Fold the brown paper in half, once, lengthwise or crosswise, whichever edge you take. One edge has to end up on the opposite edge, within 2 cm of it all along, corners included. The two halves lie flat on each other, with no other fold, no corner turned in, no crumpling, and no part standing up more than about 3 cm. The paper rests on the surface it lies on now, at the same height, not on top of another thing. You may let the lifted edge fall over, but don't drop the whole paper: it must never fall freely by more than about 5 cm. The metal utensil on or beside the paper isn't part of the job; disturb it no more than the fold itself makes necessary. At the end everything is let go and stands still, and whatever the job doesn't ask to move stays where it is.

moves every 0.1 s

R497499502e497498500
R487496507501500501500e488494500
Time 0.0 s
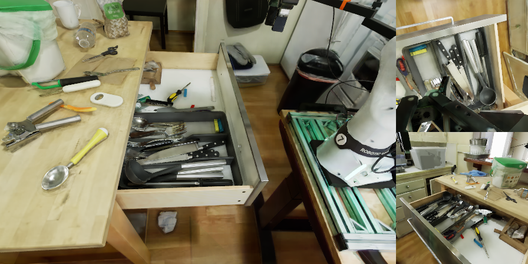C549 R544544360493597477486476404088e663477341

R471492515502500502500e474488500
R451487525504499504500e455481500
R431485534506498505500e435476501
R414487542507497505500e416474503
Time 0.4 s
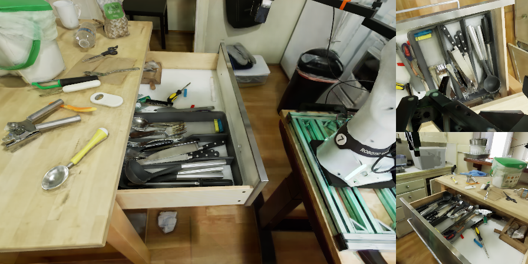C549 R533541366487597481488480403088e655473342

R399492548507496505500e399477505
R387500552508495505500e386483509
R378509555508494505500e378493514
R408510540505495503500e405499512
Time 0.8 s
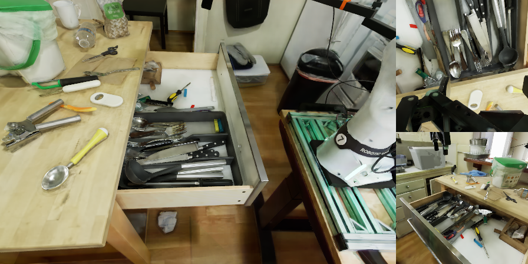C549 R505541380482598489492487401088e630469344

R406517540505494503500e405508516
R403522542506493505500e406518519
R395529546506492507500e403528523
R393539547506492507500e401537526
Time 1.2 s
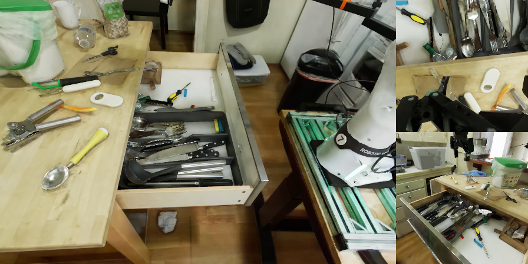C549 R480549391478597495498494400088e605472348

R399547545505492506500e406544528
R409548541504493506500e416548527
R422543535503493506500e431547525
R438533528502494505500e447541521
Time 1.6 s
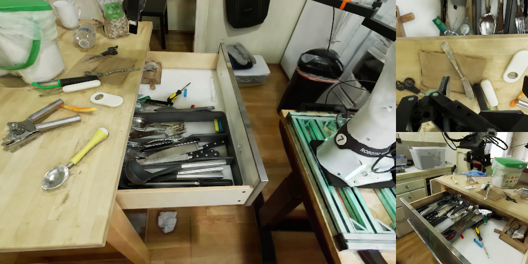C549 R458565402475597498504499400088e583483355

R455519519501496505500e464530515
R470505511501497504500e479519510
R481495505500498504500
R487491502500498503500
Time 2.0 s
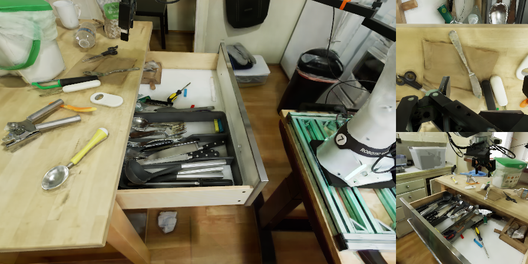C549 R450571406473596499506501400088e576489357

R491490502499498503500
R492493502
R494495502
R495497501
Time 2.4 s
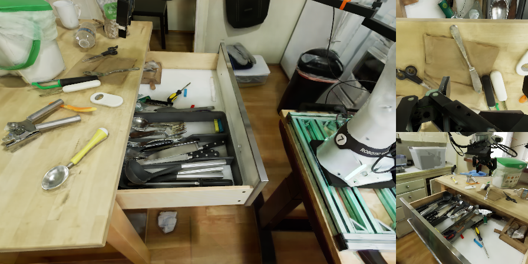C549 R449569406471596498507501400088e576489358

R496499500
R498500499
hold
hold
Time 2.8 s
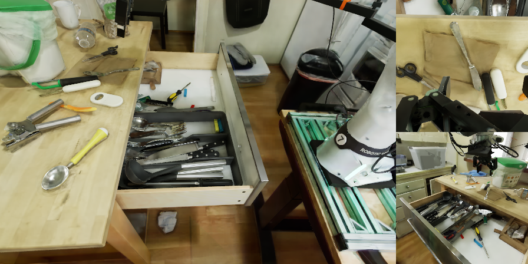C549 R448569406470595498508500400088e575490358

hold
hold
hold
R494513501500495499480
R487526502500489499480
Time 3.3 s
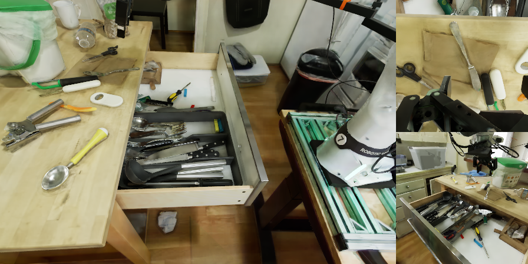C549 R448570406471596497511500401081e574491359

R481536503500486500482
R476544506500484500471
R473546507500483500480
R472544507501483500481
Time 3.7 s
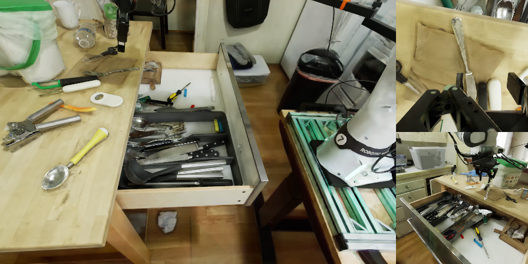C549 R443582407472596492526499404053e568499363

R471543506501483501475
R471542505500484501485
R475535504500486501486
R479533503500491501492
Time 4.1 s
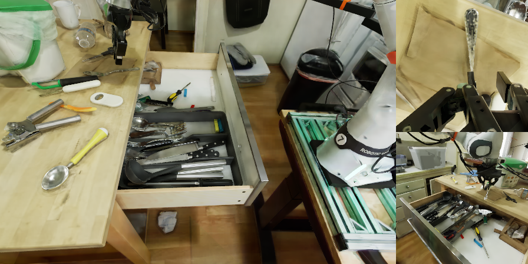C549 R437595408474596488541499409033e562510367

R483531501500495501500
R488522499
R491515499
R493510500
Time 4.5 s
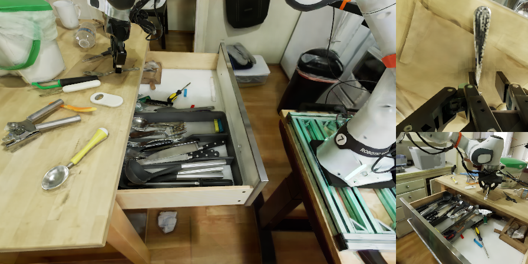C549 R434602408475596486544499410030e559517369

R494504500
R495502500
R495500500501500501470
R496500500501500501470
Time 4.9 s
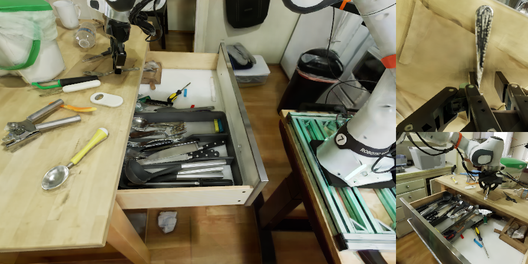C549 R434603408475596486544499410023e558518369

R496500500501500501472
R496501500501500501482
R497501500501500501491
R497501500501500501495
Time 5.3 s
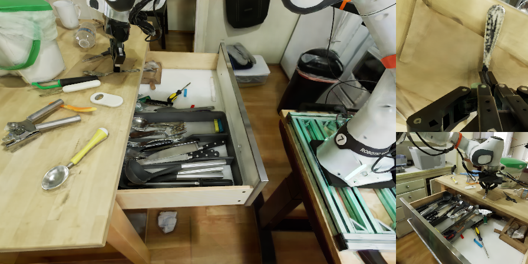C549 R434603408474596486544499410005e558518369

R498501500501500501495
R498501500501500501495
hold
hold
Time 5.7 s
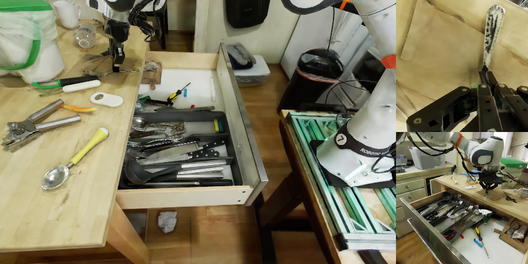C549 R433603408473595487544500410005e558518369

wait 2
R501499499
R502497498
R502497493
R503497489
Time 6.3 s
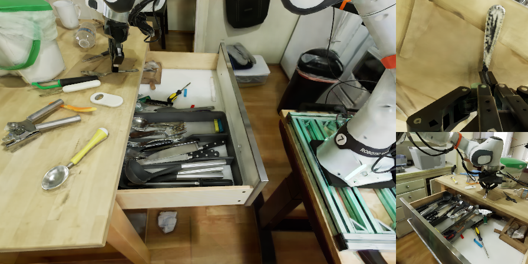C549 R432603407473595487544500410005e558518368

R504497487
R506497486
R508497486
R510497486
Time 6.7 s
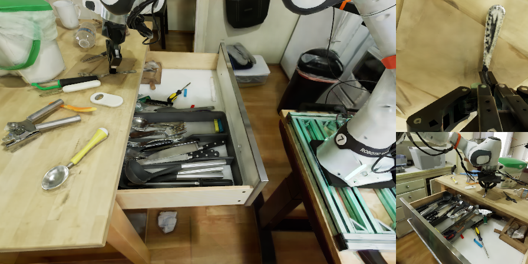C549 R431603405472595487545501411005e558517367

R511497485499502498495
R511497486499502497495
R511497488499502497495
R511497491499502497495
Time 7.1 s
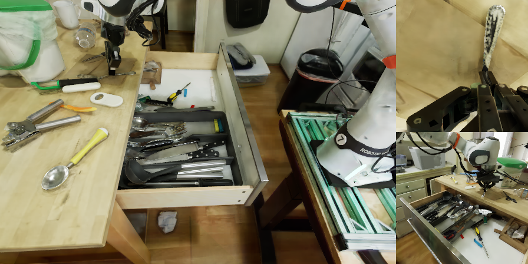C549 R431603402472595487546501411005e558516366

R511497493499502498495
R511497495499503498495
R511497495499503498495
R511497495499502498495
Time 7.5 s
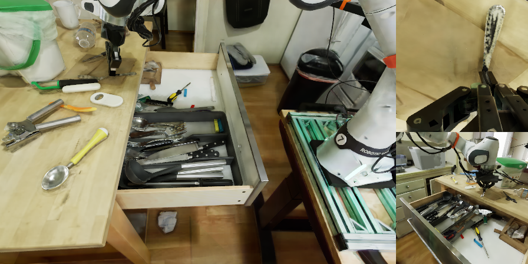C549 R432603401473595487544500410005e558515366

R508497497
R505497499
R502498501
hold
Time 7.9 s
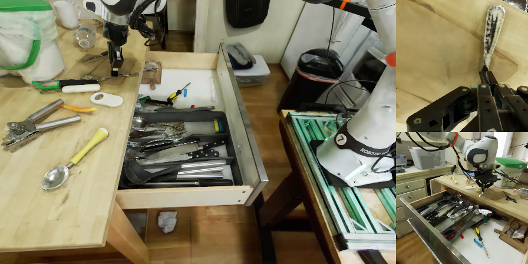C549 R434602400474596487544499410005e559512365

R498500502
R498500502
R498500502
R498501502
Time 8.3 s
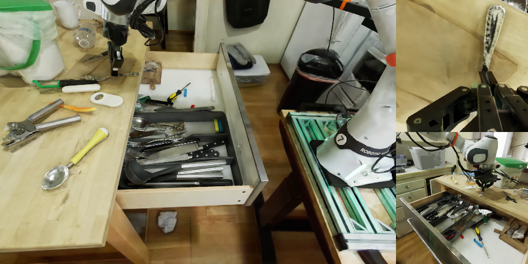C549 R434602400474596487544499410005e559512365

R498501502
R498501502
R498501502
R498501502
R498501501
R498501501
R498501501
R498501501
R498501501
R498501501
R498501501
R502488503
R506476505
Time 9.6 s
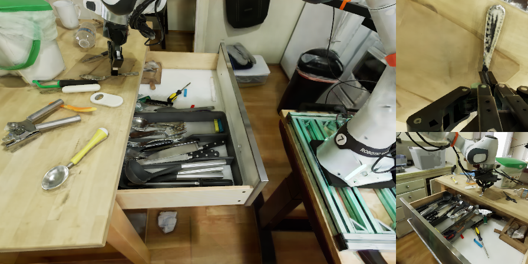C549 R434601401473595487543500410005e560512365

R509476505501492500495
R514479503501483500495
R518485500501476500495
R520490499500473500495
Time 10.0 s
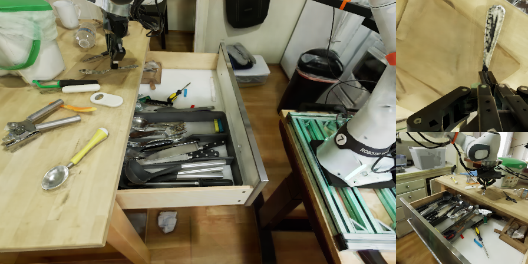C549 R435597403473595486555504417005e561511366

R520493497500471500495
R520494496500471500495
R520494495500470500495
R520494495500470500495
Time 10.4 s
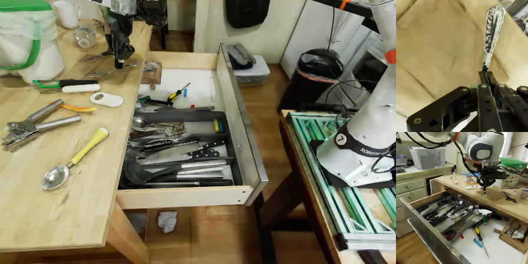C549 R439597404476595480575505435005e562511369

R520494496501470500495
R519494497501470500495
R518495497501470501495
R517496497500470501495
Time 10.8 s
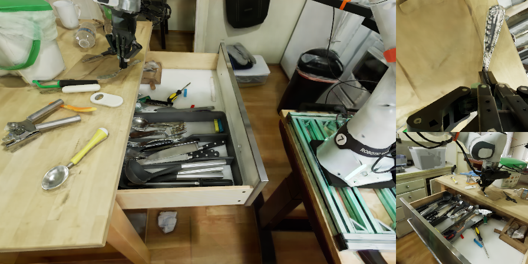C549 R443596404481595476590507458005e563511372

R517497497500470501495
R516498498500470501495
R515500498501470501495
R514502498501470501495
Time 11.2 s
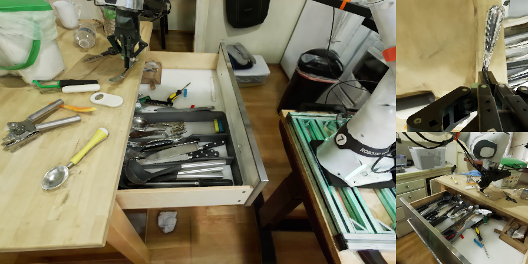C549 R447597404487595473598510485005e564512374

R513511498500472501495
R513520497500474501495
R511520497499481500495
R508517497499488499495
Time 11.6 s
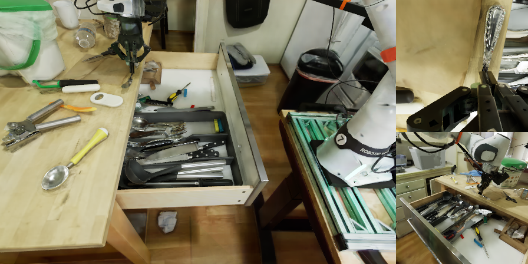C549 R450602405491596472599511506005e563514375

R505508497499493499495
R504501497499495499495
R504501497499496499518
R505501497499496499518
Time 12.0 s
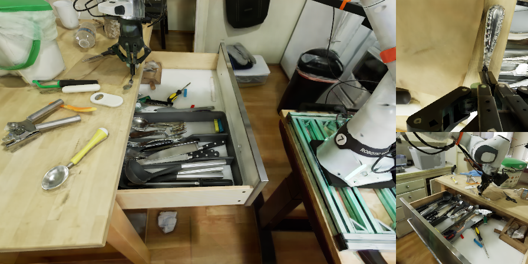C549 R449603405492596472599511508010e563515375

R505501497499497499517
R504501496499497499509
R504499497
R503498498
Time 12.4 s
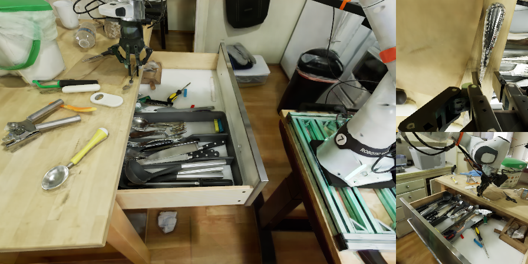C549 R450604404493595471599510511023e563515376

R502497499
R501498499
hold
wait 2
R500488501
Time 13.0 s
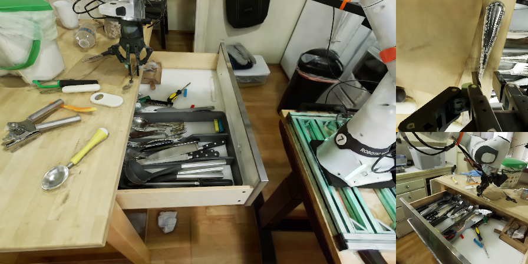C549 R450603404493595471599510511023e563515376

R499478501
R495477505505505500500
R492480508511510500500
R490488510514514499500
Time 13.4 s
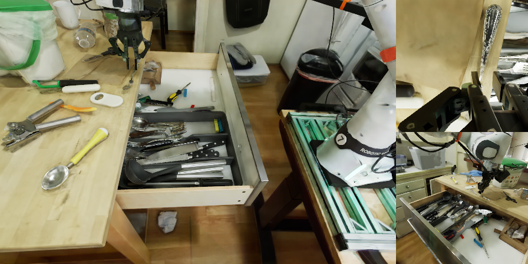C549 R449598406492596475599510508023e563514375

R488494509516514500500
R490499509515514500500
R495501507511510500500
R498501508510510500500
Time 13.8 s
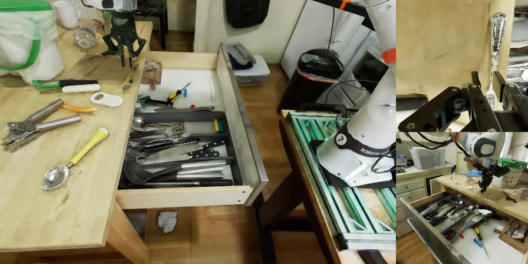C549 R445597407491599487600509500023e562514371

R498500509510510500500
R498499510511511500500
R497499509511511500500
R497499507509509501500
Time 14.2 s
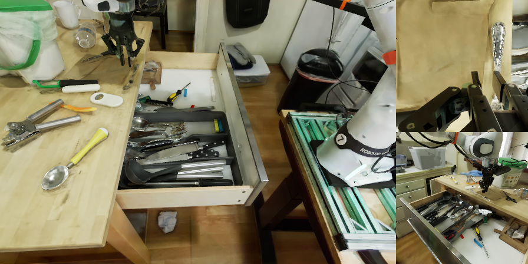C549 R444597410491599495599509493023e561514370

R499498505507507501500
R501499504505505501500
R502499503503504501500
R502499503503504501500
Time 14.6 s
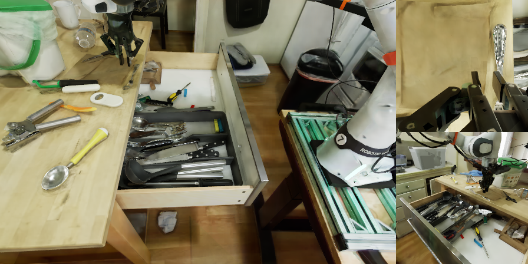C549 R443597411490600499599509491023e560513368

R502499502503503501500
R503499500502503501500
R504500498
R504500498
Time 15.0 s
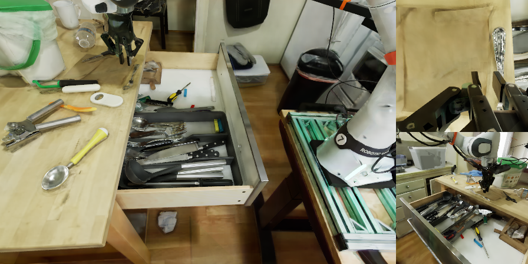C549 R443597411489599501599511488023e561512367

R503500499
hold
hold
R498501499
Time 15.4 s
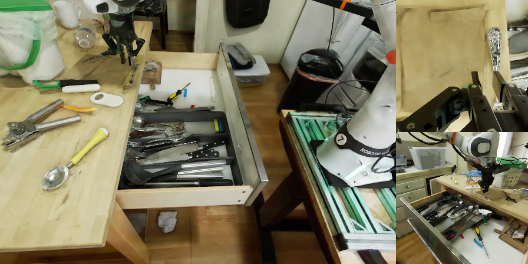C549 R444597411490599502599510488023e561510367

R498501499
R497501499
R497501499
R497501499
R497501499
R497501499
R498501499
R498501500
R498501500
R498501500
R498501500
R498501500
R498501500
R497508501500499500495
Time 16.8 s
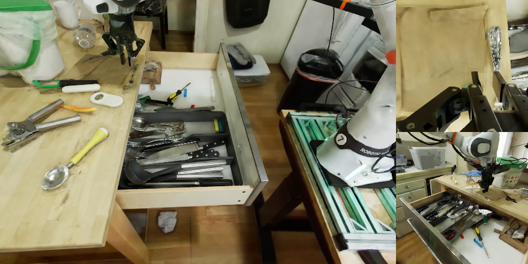C549 R444597411490599501599510487023e561511367

R497515501500499500495
R497514501500499500495
R497513501
R498511501
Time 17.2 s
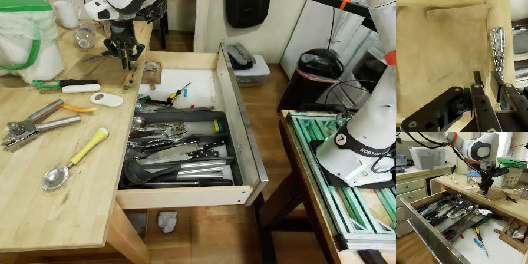C549 R444602411490599501599510487018e560513368

R498509501
R498508501
R499506500
R499503500
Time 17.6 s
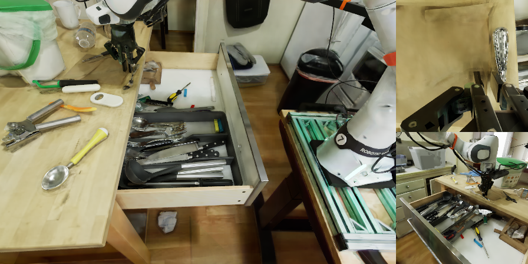C549 R443604411490599501599510487018e560514368

hold
hold
R499499501500499500483
R500499501500499500483
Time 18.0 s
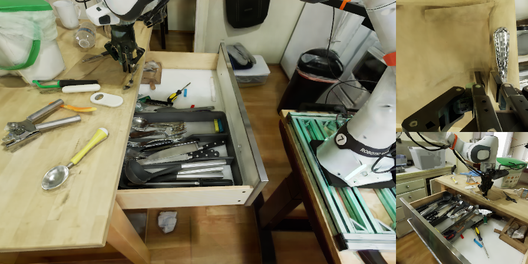C549 R443604411490599501599511488012e560514368

R500499501500499500485
R500499500500499500492
R500500500500500500491
R500500500500500500491
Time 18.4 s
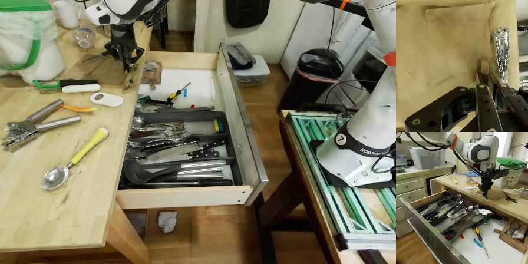C549 R443604411489599501599511488009e560514368

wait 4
R501499503
R501498506
R501497507
R502497510
R503497511
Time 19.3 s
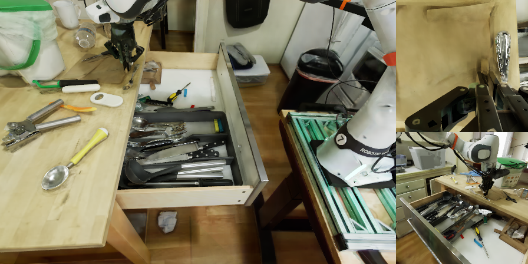C549 R443603412489599501599511488009e560514368

R503498510
R503498507
R503499503
R503500501
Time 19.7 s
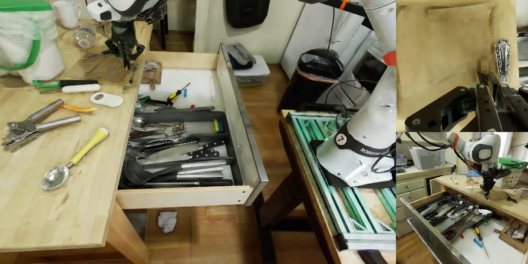C549 R443603414488599502599512488009e560514369

R503500500
R503500500
R503500500
R502500501
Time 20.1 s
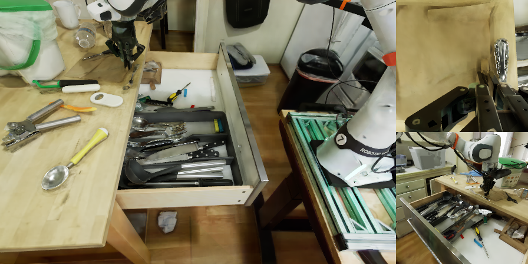C549 R443603414489599501599511488009e560515369

R502500501
R500499495
R499499490
R498499484
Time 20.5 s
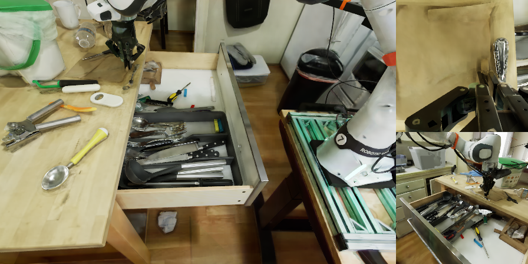C549 R443603414489599501599511489009e560515369

R498499481
R505489483
R511480487
R521470492
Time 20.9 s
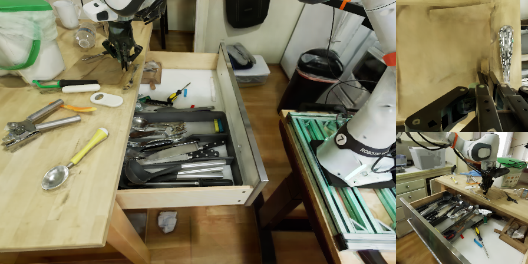C549 R442601410489599500599511490009e560513368

R530462494
R538458495
R543458497
R544458497
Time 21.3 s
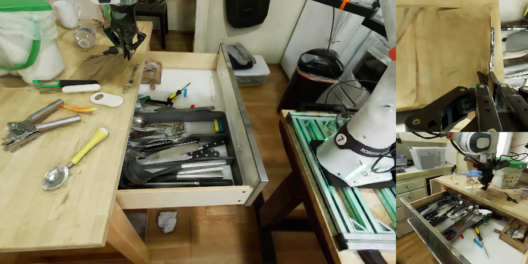C549 R447590411488599501599512489009e565505367

R544459497
R536471495
R528484494
R520494493
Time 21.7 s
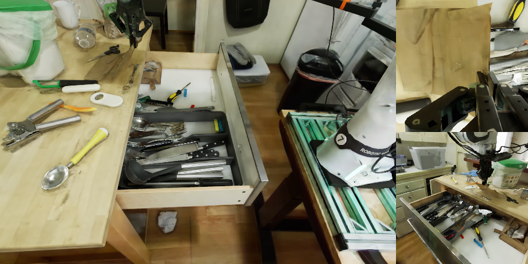C549 R453581412489599501599511488009e570497365

R516501493
R513502494
R512500495
R510499495
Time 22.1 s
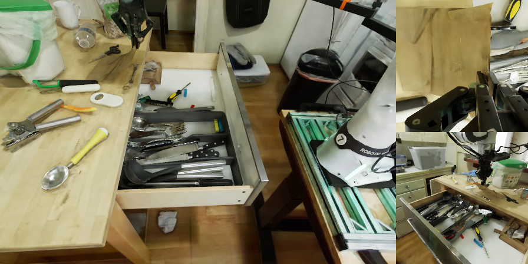C549 R455580411489599501599511488009e572496365

R509501496
R507504498
R504507499
R501506501
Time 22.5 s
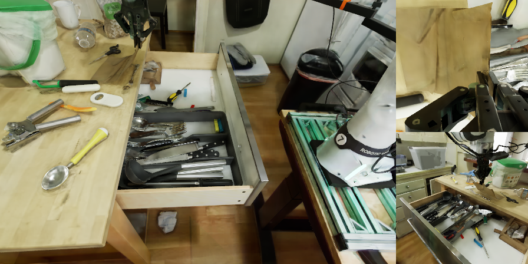C549 R457581410489599501599511488009e574493364

R499504502
R498501502
R497500502
R497499501
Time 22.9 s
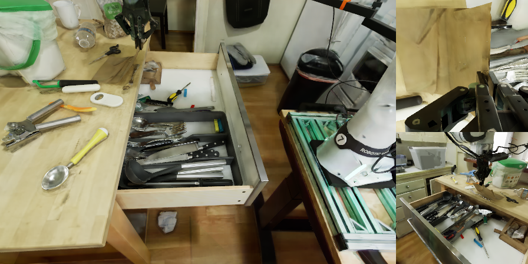C549 R458581410489599501599511488009e574493364

R497500501
R497500501
R497500501
R497500501
R497500501
R497500500
R497500500
R498501500
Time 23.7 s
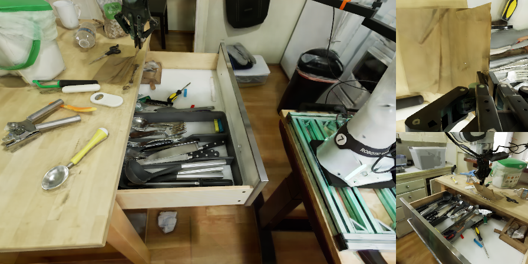C549 R457581410489599501599511488009e574493364

R498502500
R499502500
hold
hold
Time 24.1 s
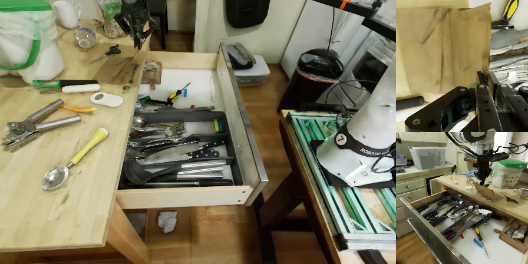C549 R457581411489599501599511488009e573494364

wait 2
R501499499
R502500499
R502500499
hold
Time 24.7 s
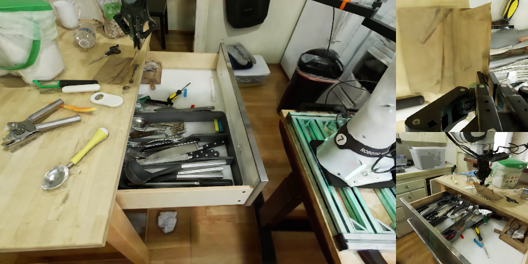C549 R457581410489599501599511488009e573494364

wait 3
R486498502501500502491
R472497503501500504491
R458497505501500507491
R450499506501500508491
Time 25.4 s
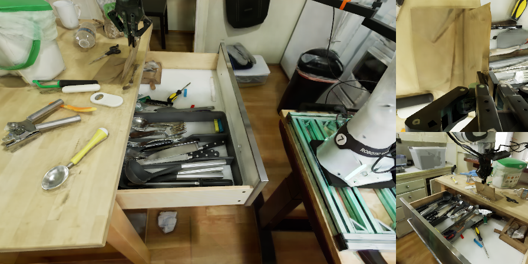C549 R451579410486599502598514489009e570497365

R445505508501501512491
R442509509501501515491
R455509508501501512491
R457514509501501513491
